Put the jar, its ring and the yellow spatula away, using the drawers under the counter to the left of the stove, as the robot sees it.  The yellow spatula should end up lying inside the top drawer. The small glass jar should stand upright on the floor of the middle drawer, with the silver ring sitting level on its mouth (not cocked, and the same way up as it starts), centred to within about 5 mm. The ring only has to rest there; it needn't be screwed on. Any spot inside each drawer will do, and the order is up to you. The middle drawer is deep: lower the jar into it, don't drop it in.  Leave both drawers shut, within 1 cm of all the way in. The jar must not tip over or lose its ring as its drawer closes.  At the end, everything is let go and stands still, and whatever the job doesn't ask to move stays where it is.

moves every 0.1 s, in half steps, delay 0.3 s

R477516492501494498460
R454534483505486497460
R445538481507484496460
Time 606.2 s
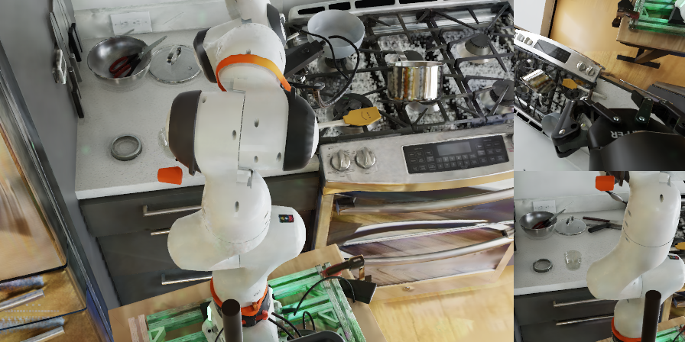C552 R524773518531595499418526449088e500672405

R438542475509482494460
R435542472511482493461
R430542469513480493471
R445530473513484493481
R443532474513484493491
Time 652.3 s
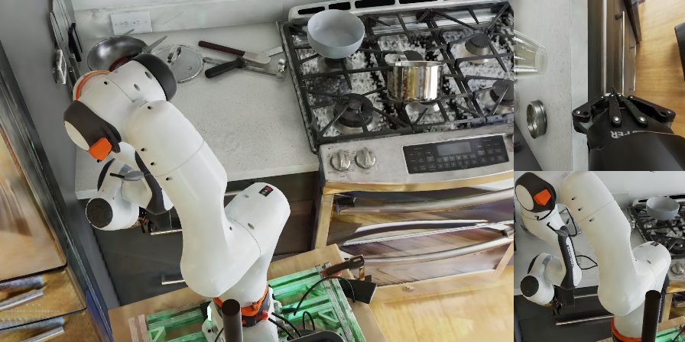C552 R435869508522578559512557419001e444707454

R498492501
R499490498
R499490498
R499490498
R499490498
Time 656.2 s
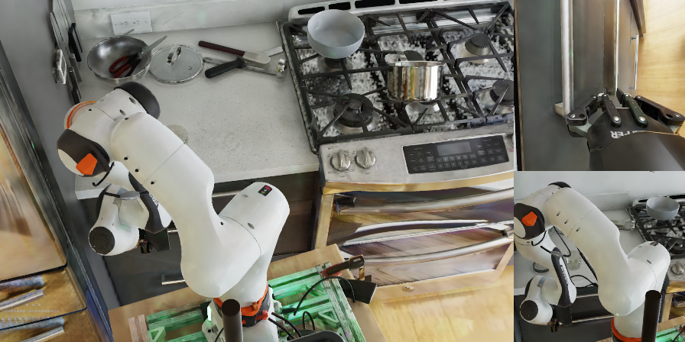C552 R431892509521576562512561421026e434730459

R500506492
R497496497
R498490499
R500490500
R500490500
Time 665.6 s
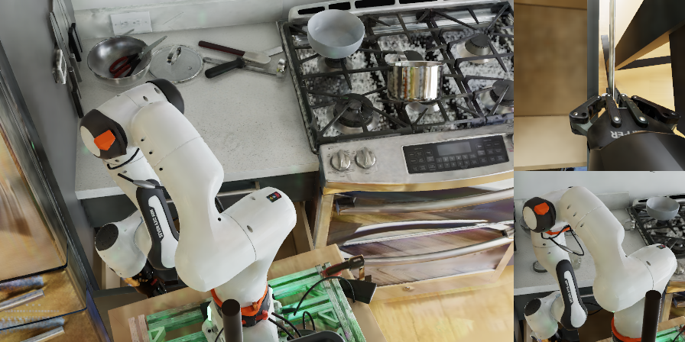C552 R444905453531595499515494401013e444735471

hold
R501504504
R500504506
R500504506
R500504506
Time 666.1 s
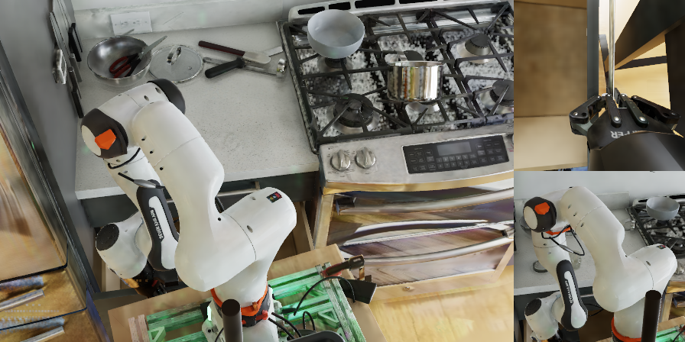C552 R444905452531595497515492401013e444735471

R500504506
R500504506
R500504506
R500504506502500499514
R500504506502500499514
R500504506502500499514
R500502506502500499505
R498502509
R497500511
R497500511
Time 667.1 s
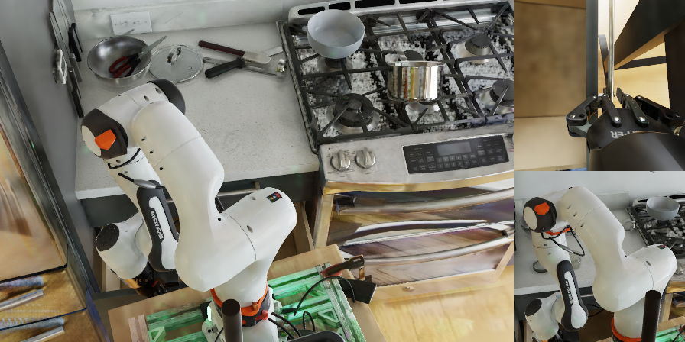C552 R444905451531595497515492401027e444735471

R498500509
R500500506
R501500504
hold
R500466500
R499430498
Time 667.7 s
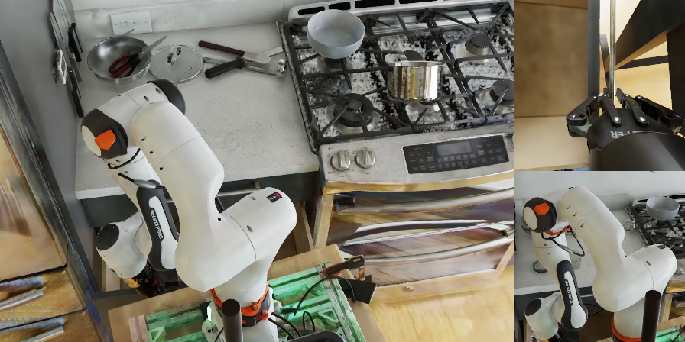C552 R444905452531595497514493401027e444735471

R500388506502504499500
R498352517502506501500
R496340547505514505500
R499340575508522506500
R503346590510528508500
R504354594510532508500
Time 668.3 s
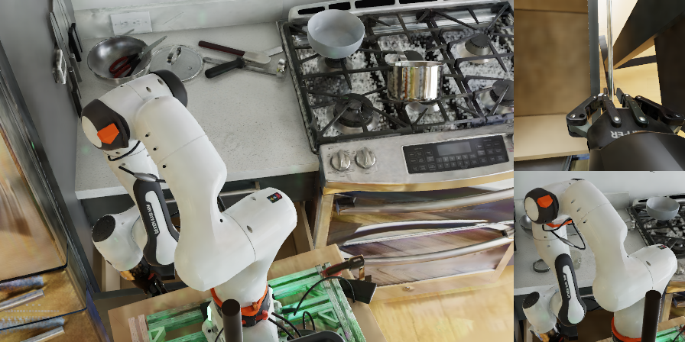C552 R442895454530595497510494401027e447726470

R505356583508532508500
R505354575508532508500
R508348562510532508500
R512342553510532508500
R516336543512532507500
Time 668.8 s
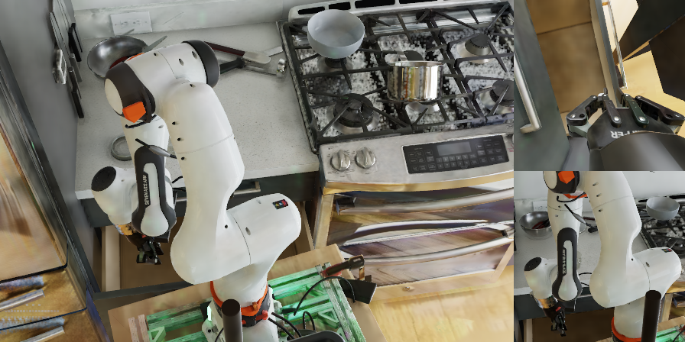C552 R439872473524597498489500401027e464703466

R520332538512530505500
R524332537514530505500
R528334536514530505500
R530346534514528505500
R529358532513524503500
